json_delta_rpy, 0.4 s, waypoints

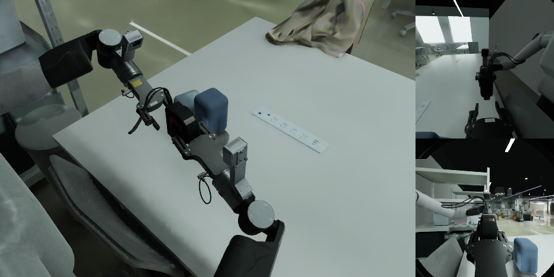R 423 -7 316, 8 94 33, 100 -8 -1, 42. L 432 78 277, -8 -94 -34, -100 9 0, 51. Camera 81 -425 853, 48 48 -73, 70 -71 0

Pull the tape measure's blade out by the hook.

{"right": {"position": {"x": 0.4, "y": -0.2, "z": 5.6}, "rotation": {"roll": 0.5, "pitch": -0.6, "yaw": -0.1}, "grip": 0.00}, "left": {"position": {"x": 0.4, "y": 0.3, "z": -0.2}, "rotation": {"roll": 0.2, "pitch": 0.0, "yaw": 0.1}, "grip": 0.71}}
